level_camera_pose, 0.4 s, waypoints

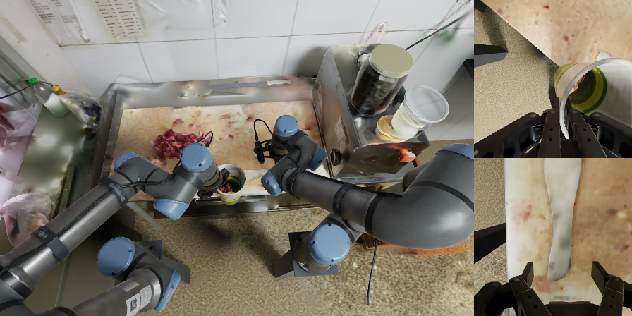R 154 998 478, 0 100 0, -15 0 99, 75. L -78 879 331, 9 99 9, 72 -13 68, 8. Camera 1058, -1 89 46, 100 1 0
R538749369500600500485500599075 L481720333509599509572487568008

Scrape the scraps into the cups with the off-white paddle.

R538749369500600501485499599075 L468719353509599509572487568000
